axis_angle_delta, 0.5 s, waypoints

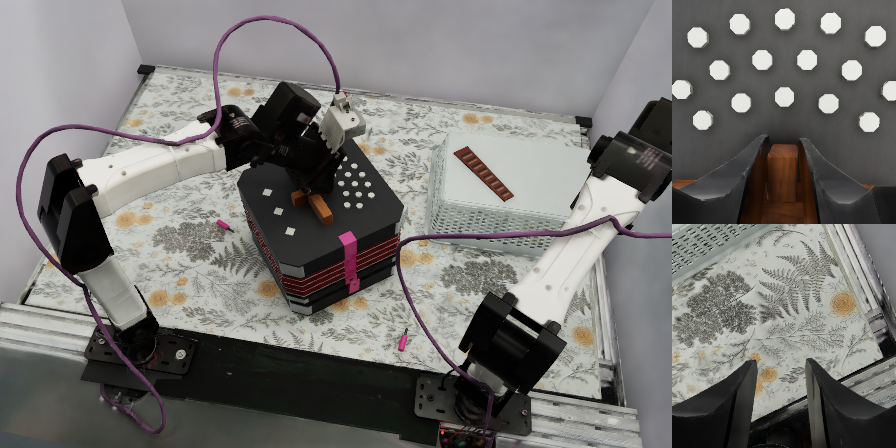R 228 -432 299, 50 -28 -82, -49 -87 0, 28. L 288 3 219, 43 -56 -70, -79 -62 0, 16. Camera -328 -114 988, 56 9 -82, 17 -98 1

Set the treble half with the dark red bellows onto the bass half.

right position: 0.0 0.0 0.0; gripper: 2.9
left position: 0.3 -0.7 -1.6; rotation: 0.91 -0.20 0.35 1.7; gripper: 0.0
